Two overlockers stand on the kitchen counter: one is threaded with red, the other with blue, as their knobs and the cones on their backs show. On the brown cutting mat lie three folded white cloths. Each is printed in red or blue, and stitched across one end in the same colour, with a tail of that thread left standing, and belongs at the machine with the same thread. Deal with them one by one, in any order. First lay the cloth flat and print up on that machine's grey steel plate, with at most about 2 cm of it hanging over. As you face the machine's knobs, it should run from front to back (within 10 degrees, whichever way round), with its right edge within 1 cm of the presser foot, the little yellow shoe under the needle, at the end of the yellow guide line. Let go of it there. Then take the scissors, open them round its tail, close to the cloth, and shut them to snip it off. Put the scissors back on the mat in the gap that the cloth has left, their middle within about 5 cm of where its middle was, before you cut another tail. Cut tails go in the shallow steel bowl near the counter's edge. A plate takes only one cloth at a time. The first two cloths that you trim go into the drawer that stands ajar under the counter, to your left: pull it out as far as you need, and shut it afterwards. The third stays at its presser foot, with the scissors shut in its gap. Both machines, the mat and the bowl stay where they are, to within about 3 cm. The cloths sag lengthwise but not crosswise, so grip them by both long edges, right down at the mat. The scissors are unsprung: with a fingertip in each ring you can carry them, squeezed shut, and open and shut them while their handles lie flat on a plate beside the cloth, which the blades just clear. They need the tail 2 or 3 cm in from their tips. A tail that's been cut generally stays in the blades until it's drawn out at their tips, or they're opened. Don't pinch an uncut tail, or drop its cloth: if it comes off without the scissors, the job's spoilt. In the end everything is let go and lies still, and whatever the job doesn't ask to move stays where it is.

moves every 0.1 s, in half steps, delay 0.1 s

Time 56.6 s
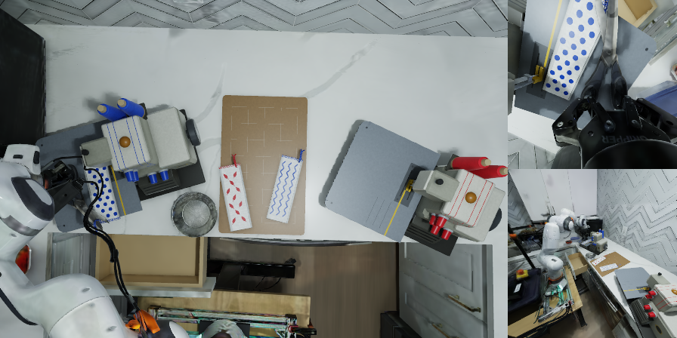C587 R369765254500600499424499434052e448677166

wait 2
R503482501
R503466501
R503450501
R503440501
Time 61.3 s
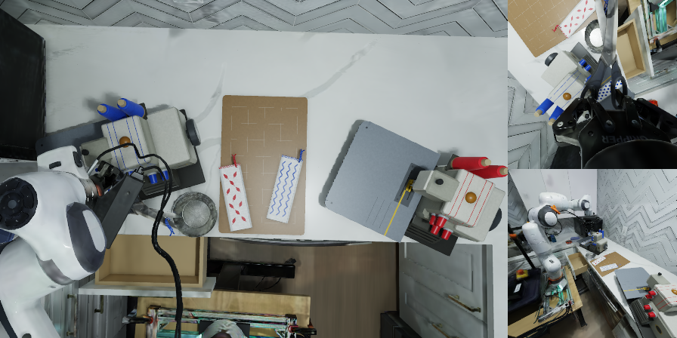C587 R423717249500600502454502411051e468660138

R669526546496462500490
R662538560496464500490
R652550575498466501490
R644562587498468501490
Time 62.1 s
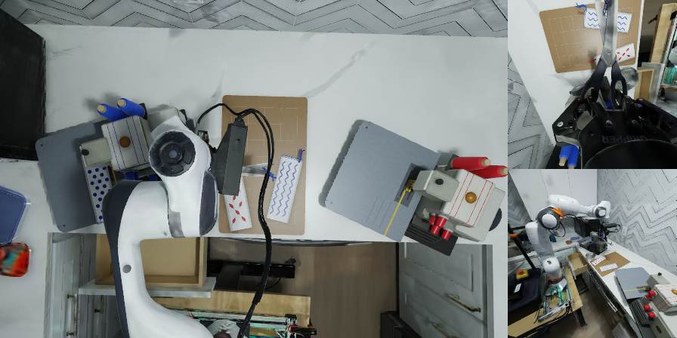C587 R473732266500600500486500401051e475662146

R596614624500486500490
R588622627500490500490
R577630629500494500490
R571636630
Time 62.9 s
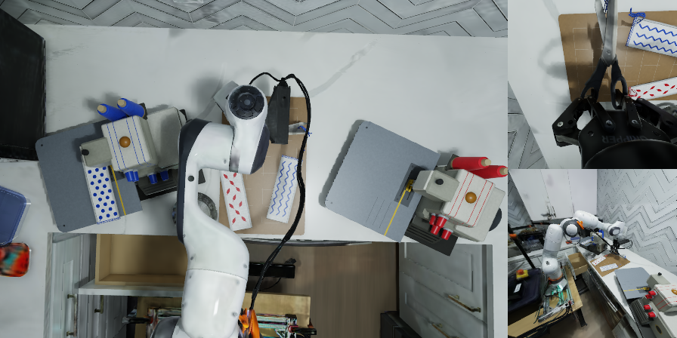C587 R498771292499600499493499400051e479679176

R506580543
R498554532
R495532526
R496522524
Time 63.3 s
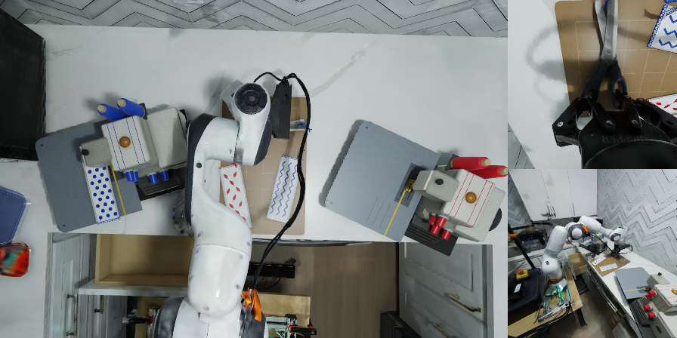C587 R500784296500600499493499400051e480686182

R495514522
R494510520
R495508519
R495506519
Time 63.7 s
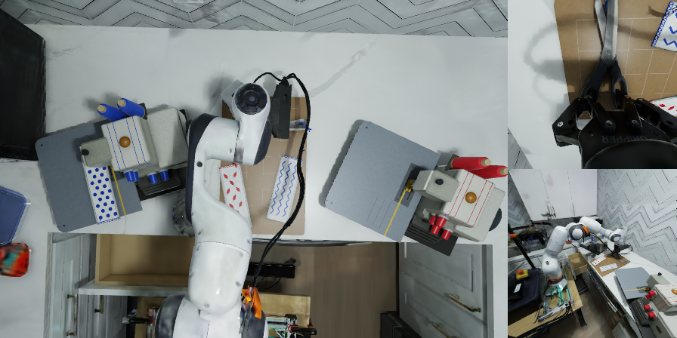C587 R500785297500600499493499400051e480686183

R495506519
R494506518
R494506518
R497506514
R498504508
hold
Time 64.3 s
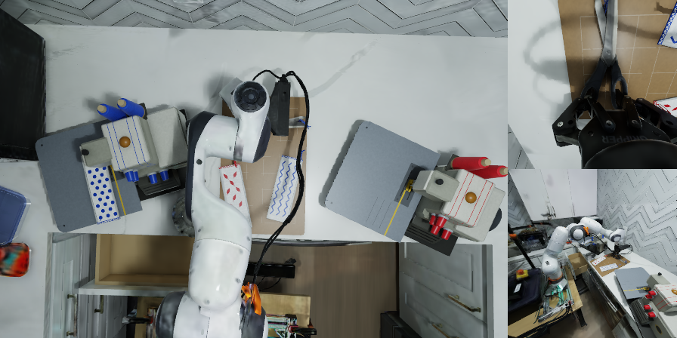C587 R499786299500600500493500400051e480688184

hold
R500496496
R500496496
R500498493
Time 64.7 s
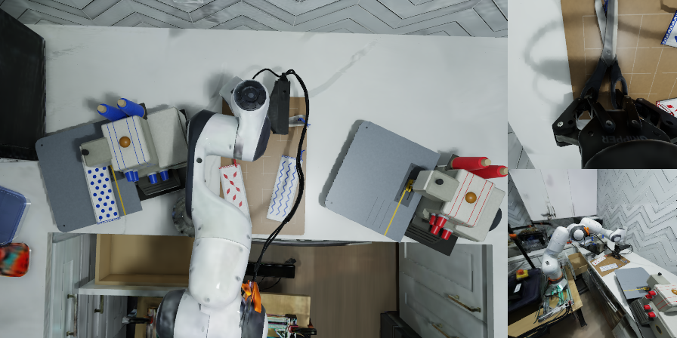C587 R499786300500600500494500400051e480689185

R500498493
R500498493
R500498493
R500498493
R500498496
R500496496
R501496497
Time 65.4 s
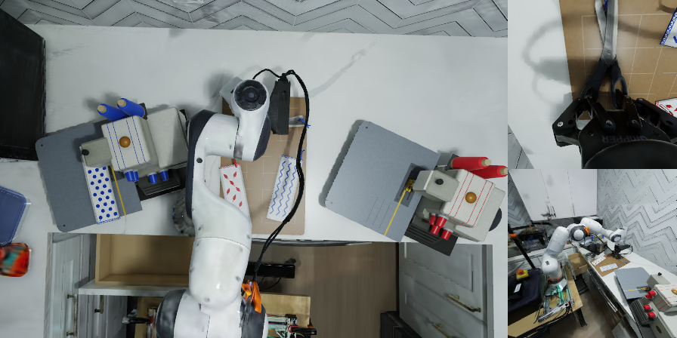C587 R499787299500600500493500400051e480689185

R499496498
R499496498500498500514
R499496498500498500507
R499496498500500500507
hold
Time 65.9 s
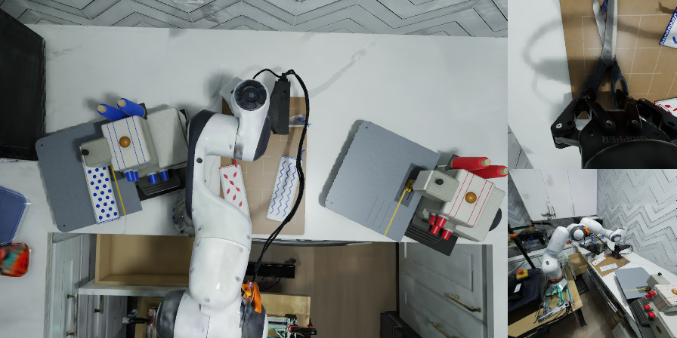C587 R499786299500600500494500400057e480688185

hold
hold
R499488498
R499472498
R502448499
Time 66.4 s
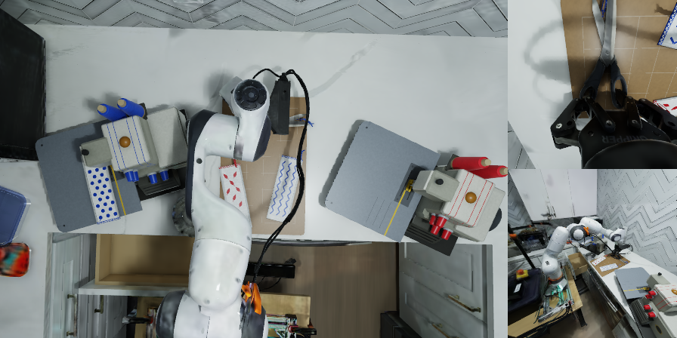C587 R499785299500600500494500400058e480688184

R506428501
R528420504499508494500
R550420504500516488500
R593440506496530479500
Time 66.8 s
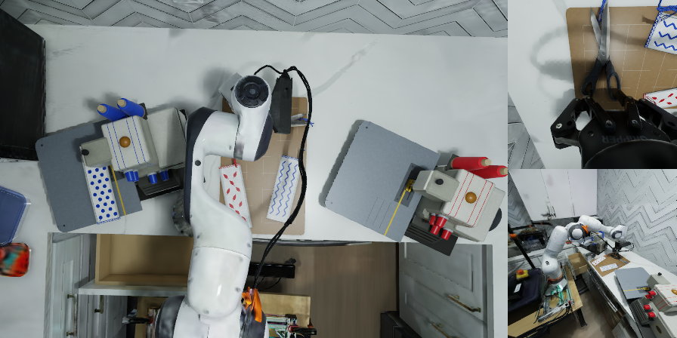C587 R500775299499600499493499400058e481686182

R629460507495542470500
R649476509492548465500
R653488516491548463500
R635496520491544466500
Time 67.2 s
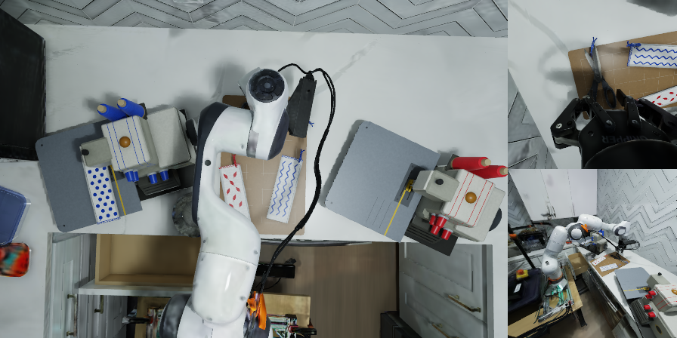C587 R516766297508600496476498403058e483687183

R617500526493538469500
R585502527493530474500
R565502528495522477500
R542502526498514482500
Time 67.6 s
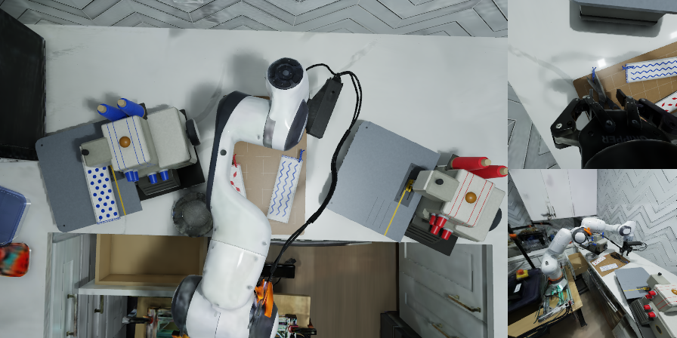C587 R531765297516598489460497408058e486694188

R528504523499510484500
R521502518500508486500
R518502514499506487500
R517502513500506488500
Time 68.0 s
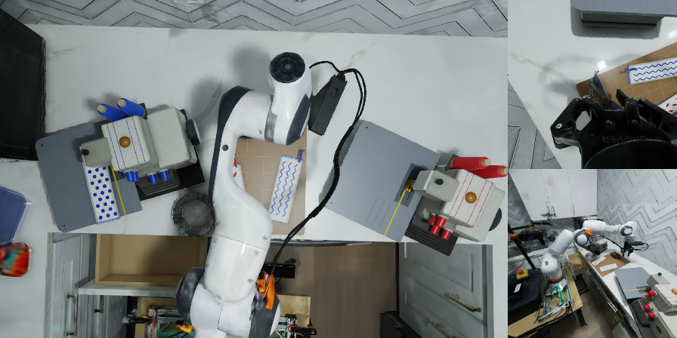C587 R533765298518598488457497410058e488699191

R519504512500504488500
R515506509501504490500
R510504508500502493500
R503502505
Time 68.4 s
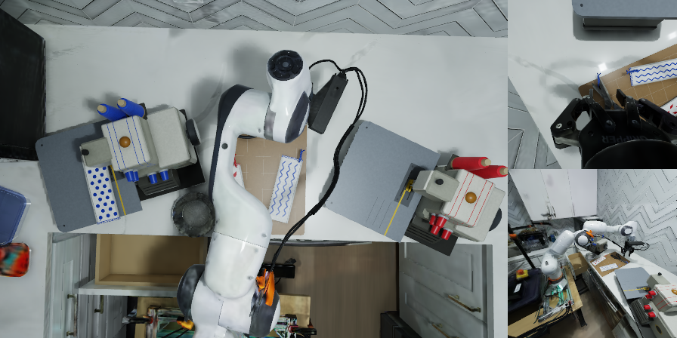C587 R535766299521597488455499410058e488701192

R499498503
R498496501
R497496499
hold
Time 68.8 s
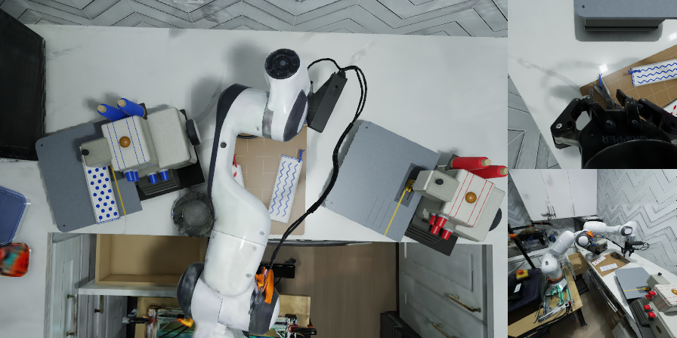C587 R535766300523597488455500411058e487702193

hold
hold
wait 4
R508518495500496500478
R516538492500492500478
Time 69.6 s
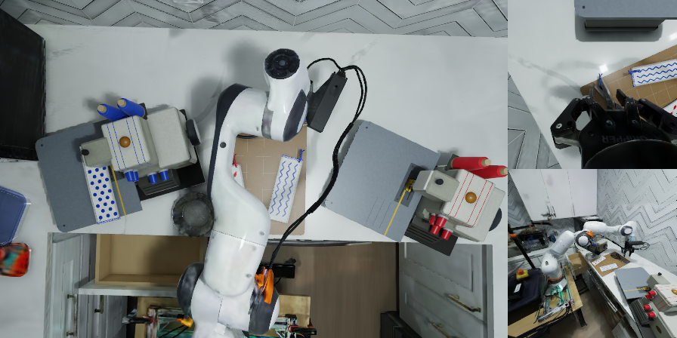C587 R535766300523597488455500411056e487702193

R526558489500490500482
R532570487501486502492
R529568487501488502500
R524560485501490502500
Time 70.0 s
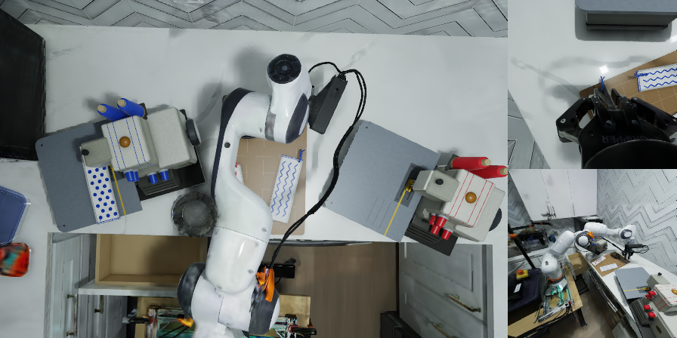C587 R539774299524596488457499410036e488702193

R516544488501492502500
R509532492502492503500
R504516495502492503500
R501506497502492503500
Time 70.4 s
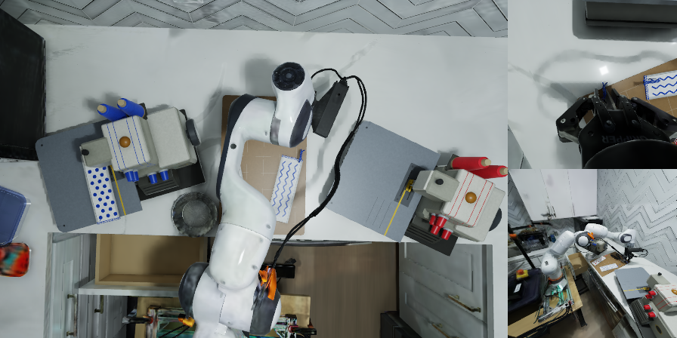C587 R541782298524596488458499409036e488702192

R502500499502492503500
R500498500504494502500
R500498500504494502500
R500498500504494502464
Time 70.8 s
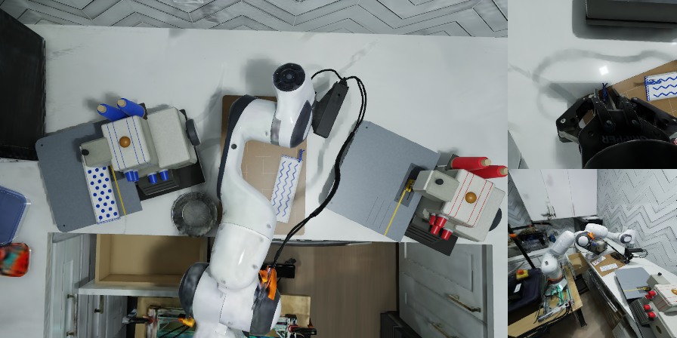C587 R542782298524596488459499409036e488701192

R499498498502494503464
R498498497501496502467
R496498498501498502477
R497500499501500502487
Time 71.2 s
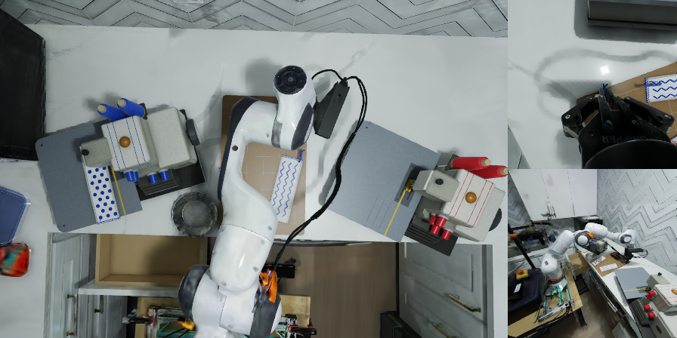C587 R542782298524597489461500408010e488700191

R498500501500500500493
R499500503500500500493
R501498502500500500493
R517492504
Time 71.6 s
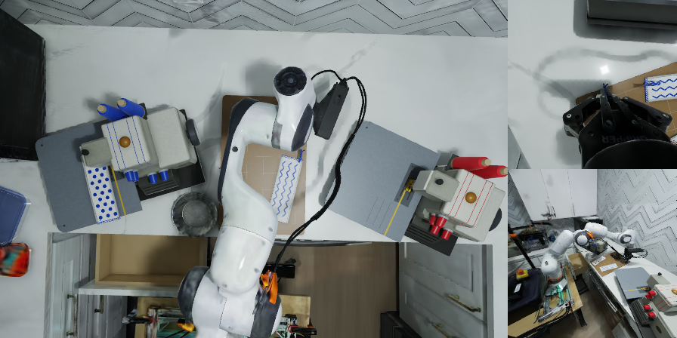C587 R541782297523597490461500408007e489699191

R533484503
R531460504
R523436507
R500406500498502501493
R479382492497504502493
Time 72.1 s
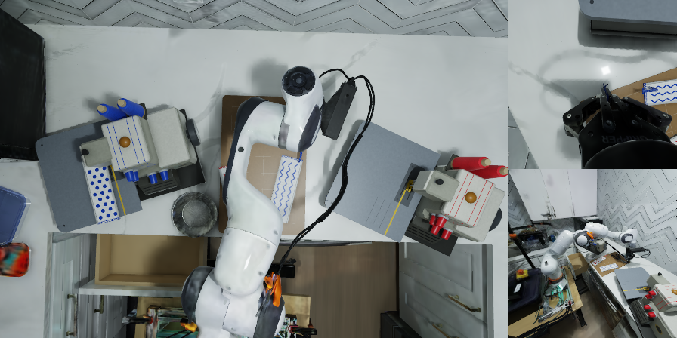C587 R546777297524597491461501408007e490698190

R452390468498512504493
R434406447499518506493
R407440411500528507493
R381470381498538508493
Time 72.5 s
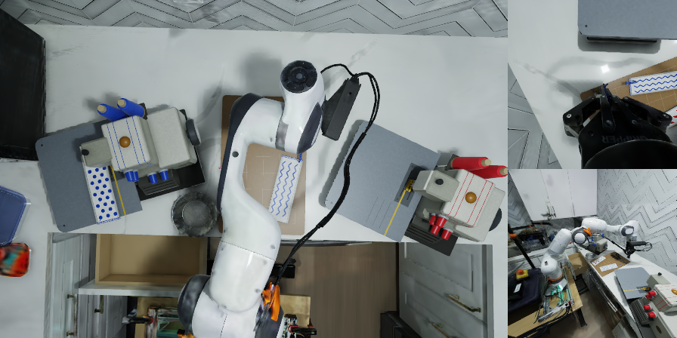C587 R541761295522597492458502409007e488692186

R364488356499544510493
R359496345504546510493
R358498339506548510493
R360498335508548509493
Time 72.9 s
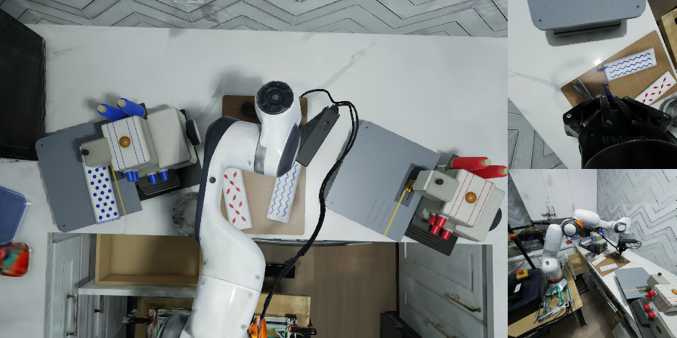C587 R522757279515598488442499418007e482676172

R360498339510550508493
R357498346511550507493
R357502356514550508493
R355504364514552508493
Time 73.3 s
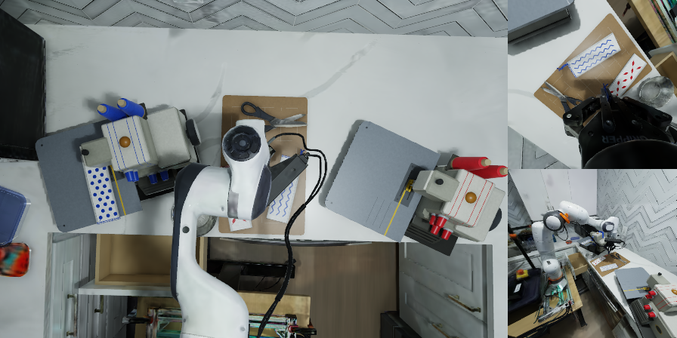C587 R501757259508599489426498433007e478664150

R352508375514552508493
R348510385514554508493
R353516400514552508493
R359520413515550509493
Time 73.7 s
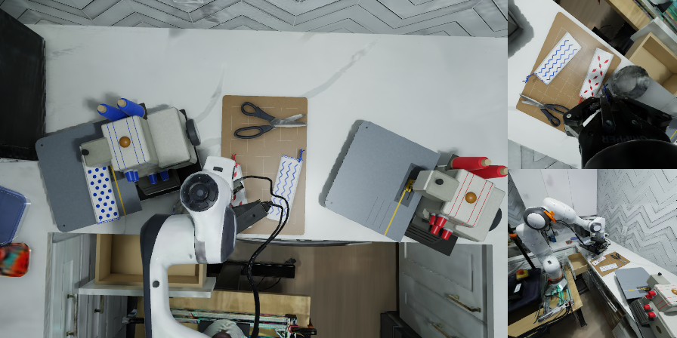C587 R479759241505600493413501450007e477659130

R383544433512544509493
R406566450511538510493
R439584470506528510493
R463592485504522510493
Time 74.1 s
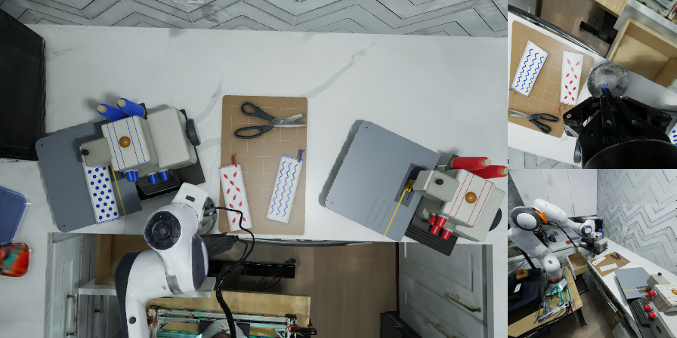C587 R461766230504600499407503465007e476658119

R480572498501518509493
R486554508498514508493
R488528515498512508493
R488512519498512508493
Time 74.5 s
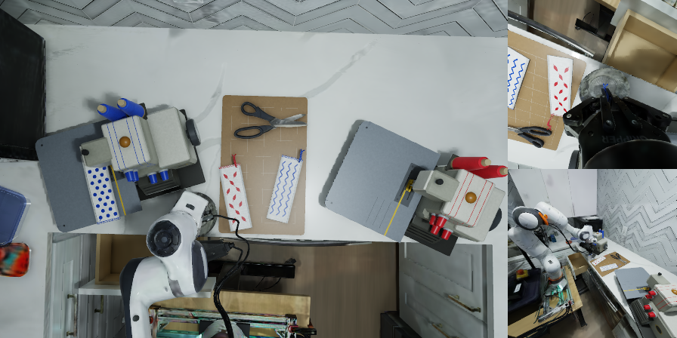C587 R459777227503600501405503468007e476658120

R488502519498512508493
R488498519500512507493
R490498518499512506493
R490498518499512506493
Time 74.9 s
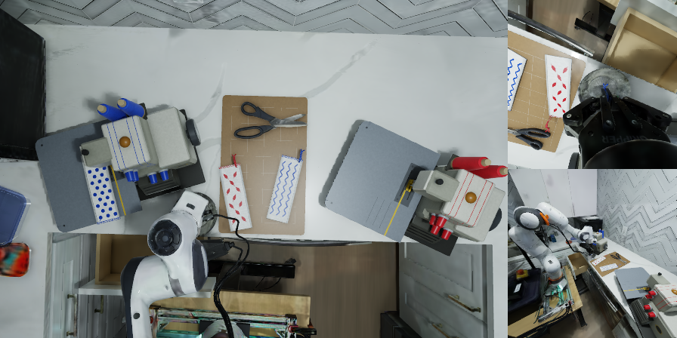C587 R459778227502600501405503468007e476658121

R492498517499510506493
R493498516498506504493
R496498512
R498500508
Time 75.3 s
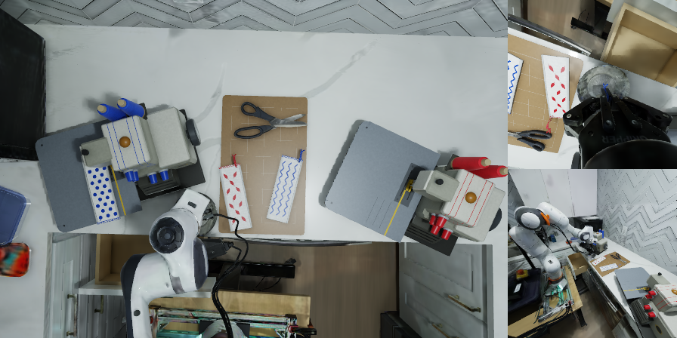C587 R458778228500600501404500472007e476658122

hold
hold
R501498494
R500496493
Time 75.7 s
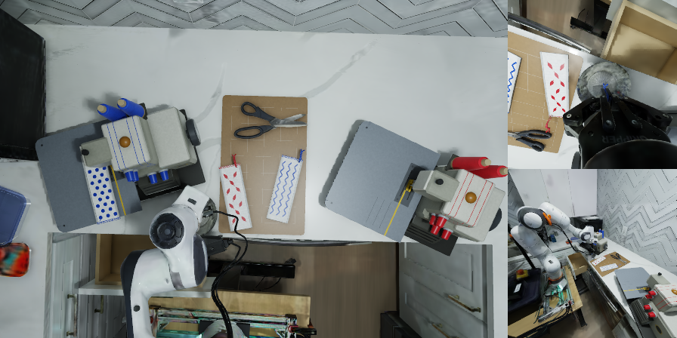C587 R458778230500600500404500473007e476658124

R500496493
R500496493
R501496494
R502496496
R502496496
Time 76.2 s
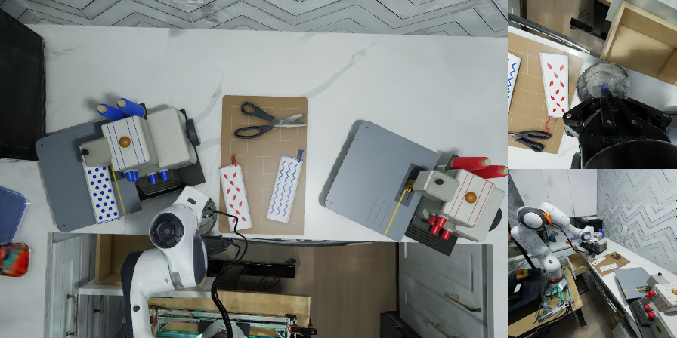C587 R458778229500600500404500473007e476658124

R502496496
R501496497501500502540
R501498497501500502540
R501498497500500500540
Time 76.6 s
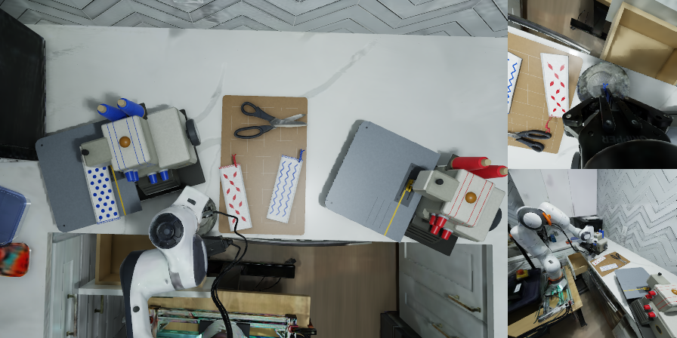C587 R458778229500600500404500473014e476658124

R501500497500500500540
R501476497500500500540
R501452497500500500540
R485414502500500500537
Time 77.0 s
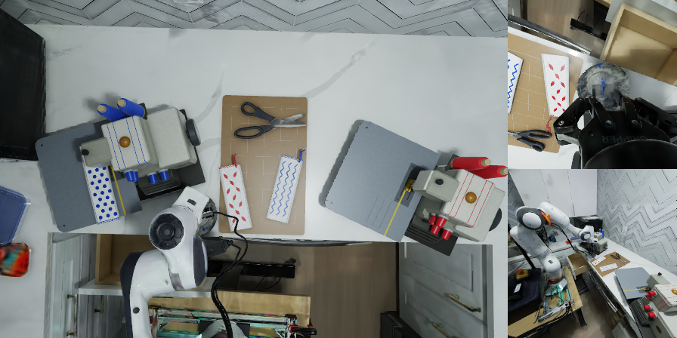C587 R458776229500600499404500473051e476658122

R468384508503500501528
R424382519503500501519
R388394525502502499510
R350416532
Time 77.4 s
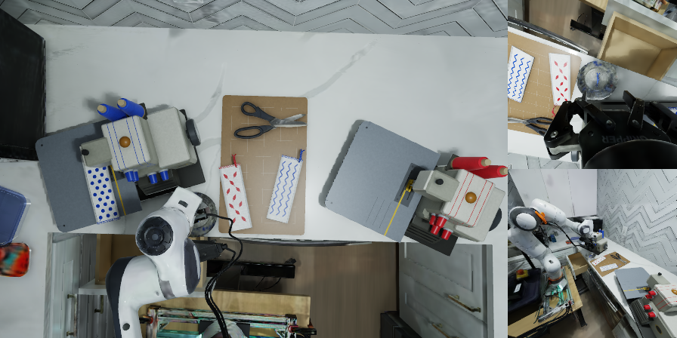C587 R453761229499600500404499473084e477658117

R328436538
R318452547
R316460556494504499500
R321468564494506499500
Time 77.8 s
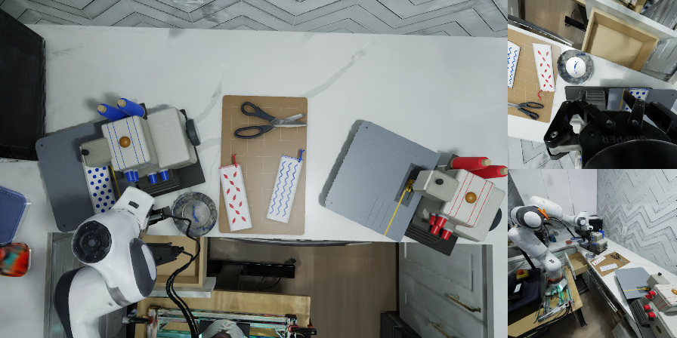C587 R429748231499600502404500472084e474658121

R326474568494506499500
R349484568494506499500
R370490564494504499500
R408500557
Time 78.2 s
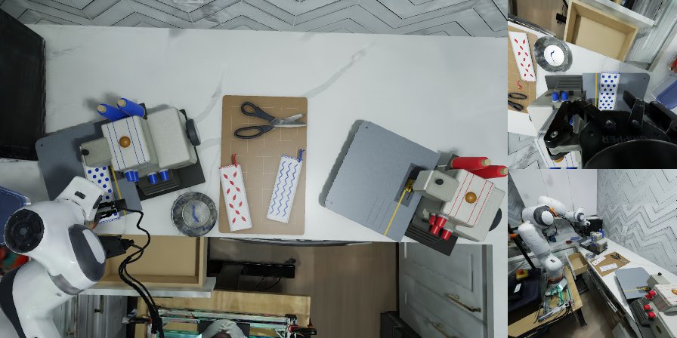C587 R404742237498600501403499474084e468659133

R436504549
R465508538
R481508530501502494500
R491508524501502494500
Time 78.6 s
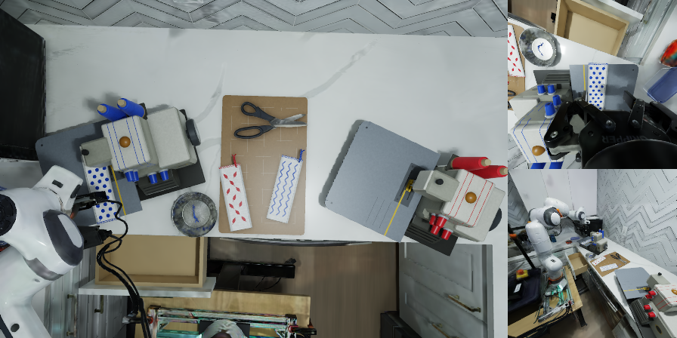C587 R395742241497600499403497475084e463662141

R497508521501502494500
R497508518501502494500
R497510518501502494500
R496510517
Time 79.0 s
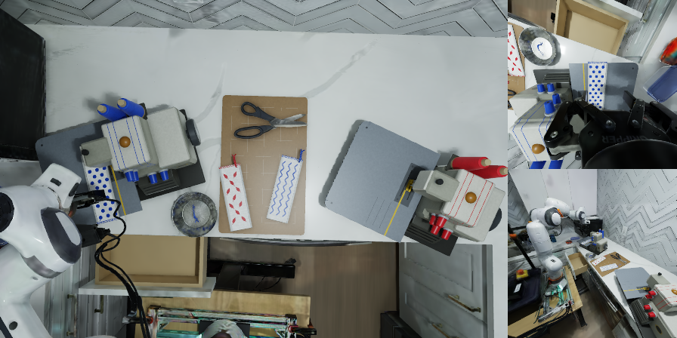C587 R395741242498600499403498475084e463662143

R498508513
R500504507
R502500503
R503496501
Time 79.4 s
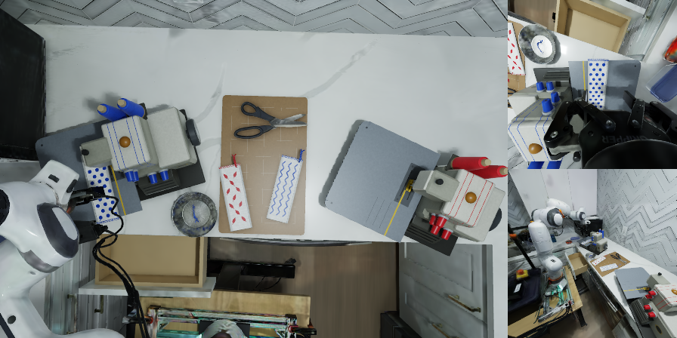C587 R394743244500600499403499476084e462663145

R503496498
R503498498
R503500498
R502500496
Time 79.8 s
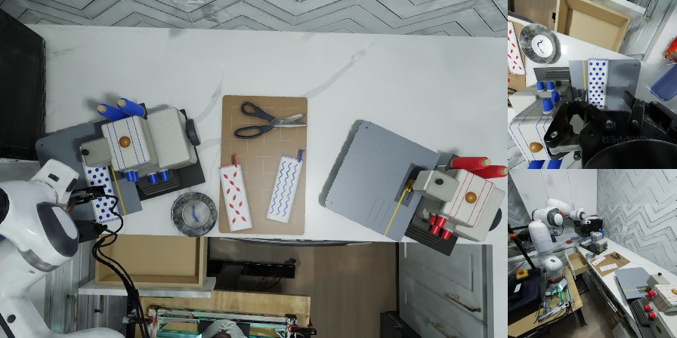C587 R394743244500600500403499476084e462663145

R502500496
R502500496
R502500496
R502500496
R505522504
R507544512
R510578520
R507606531
R502612529
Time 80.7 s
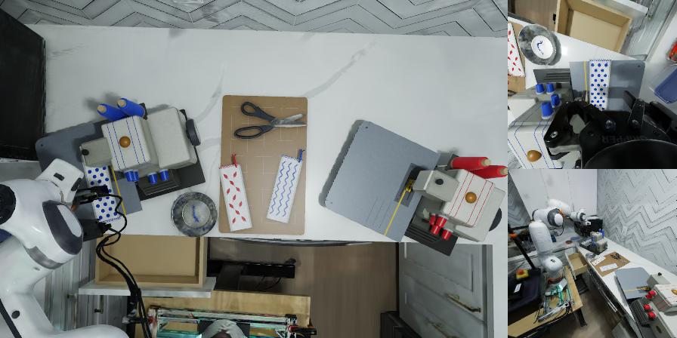C587 R395748244500600498403500477084e461663146

R499608524
R497582518
R497558514
R497538511
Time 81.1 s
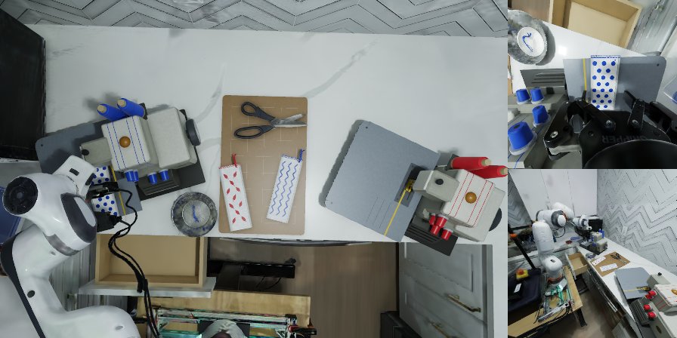C587 R396762246501600497403500477084e460665151

R497528511
R497520511
R498516513
R498512513
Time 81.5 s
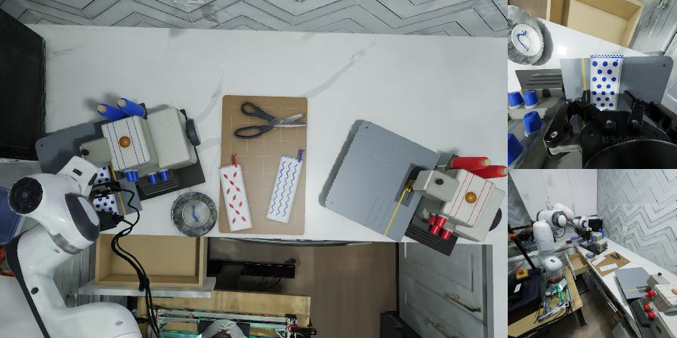C587 R396765246500600498403500477084e460665151

R498512513
R498512513
R498512513
R499510510
R500508507
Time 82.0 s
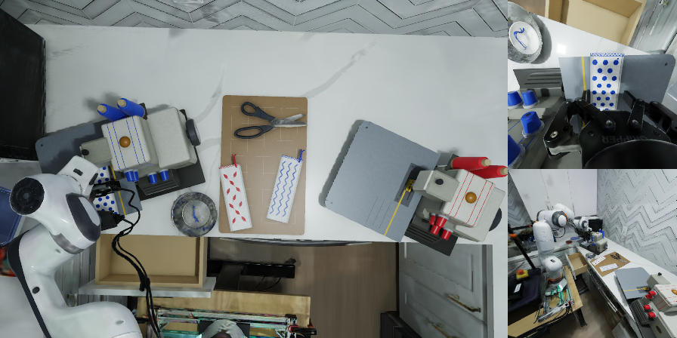C587 R396766247500600499403500477084e460665151

R499504503
hold
hold
R496498498
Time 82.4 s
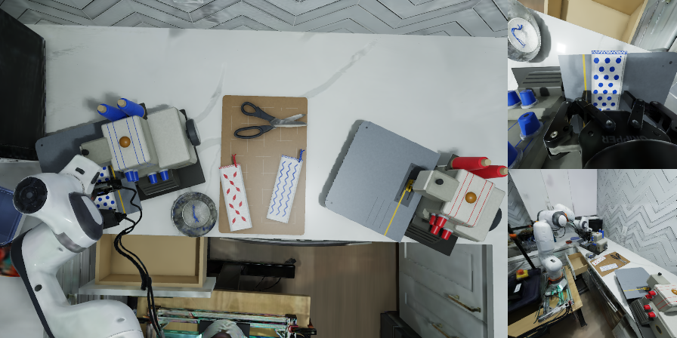C587 R396767248499600500403499476084e460666152

hold
hold
hold
hold
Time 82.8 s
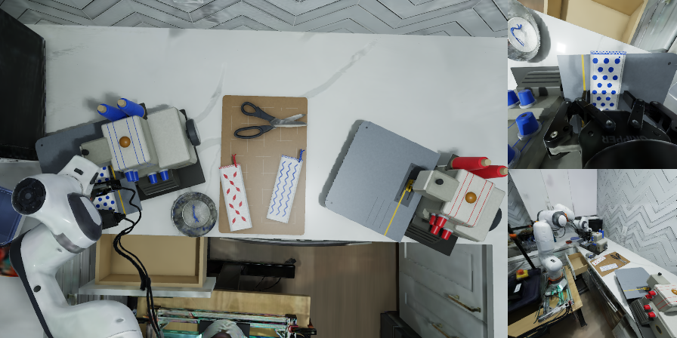C587 R395767248499600500403499476084e460666152

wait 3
R500496500500502500460
R500496500500502500460
R500496500500502500460
R500496500500502500460
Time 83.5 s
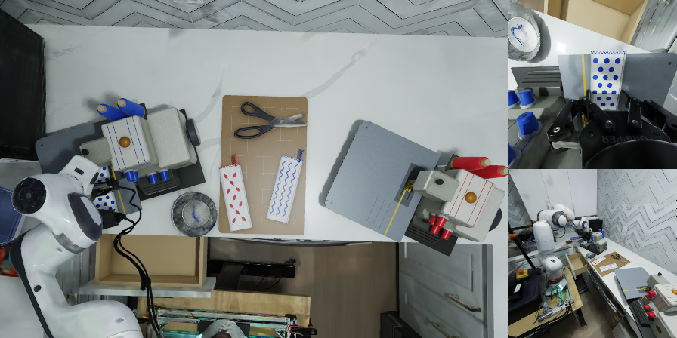C587 R396767248499600500403499476068e460666152

R499498498500502500460
R499498498500502500460
R497476495500502500460
R495454492
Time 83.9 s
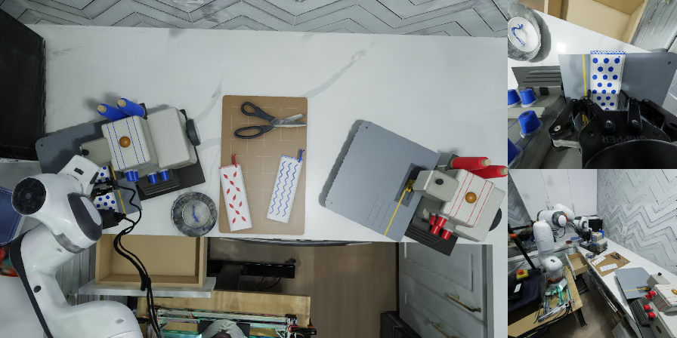C587 R396766248499600500403499476066e460665151

R489420474
R484392456
R482378426497514499490
R483376405497524499490
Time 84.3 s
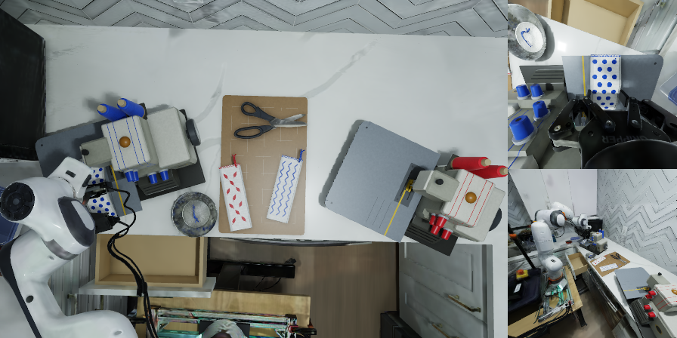C587 R394757246500600502403500476066e461664147

R501406396496548500490
R520436396494568501490
R543470398495588503490
R558490396495602503490
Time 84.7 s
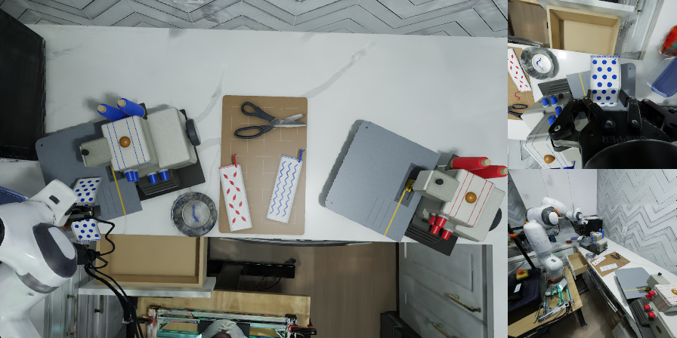C587 R394742235500600502400500498066e465660137

R567502392496610500490
R572506389497614502490
R577518384497616502490
R577532382498616501490
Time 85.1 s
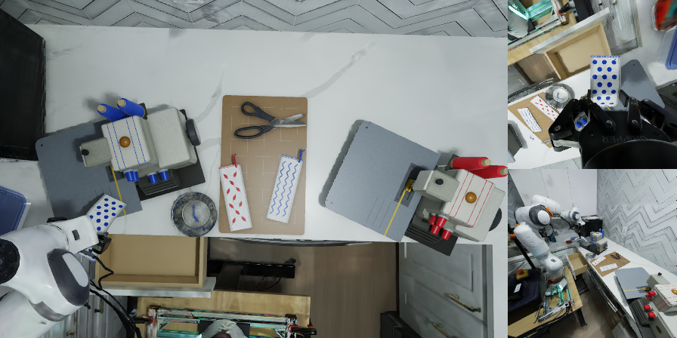C587 R402741222500600501413500549066e470659124

R579554378498616501490
R578574379501614502490
R577598384504608502490
R576618387504602502490
